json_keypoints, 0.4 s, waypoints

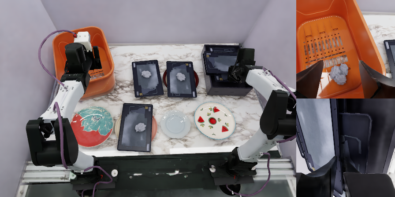R 443 -382 111, 51 -41 -75, -81 7 -59, 14. L 475 313 226, 94 2 -35, 2 -100 0, 65. Camera -102 76 851, 49 -2 -87, -4 -100 0
{"right": {"points": [381.4, -332.6, 201.2, 456.9, -383.2, 121.0, 429.4, -380.8, 100.9]}, "left": {"points": [362.5, 311.6, 267.3, 475.8, 270.8, 225.9, 474.3, 356.1, 225.5]}}

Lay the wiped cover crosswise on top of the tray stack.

{"right": {"points": [381.7, -332.8, 231.5, 456.7, -383.2, 150.8, 429.6, -380.8, 131.2]}, "left": {"points": [316.7, 277.1, 280.3, 417.9, 218.6, 225.8, 427.9, 312.8, 225.7]}}
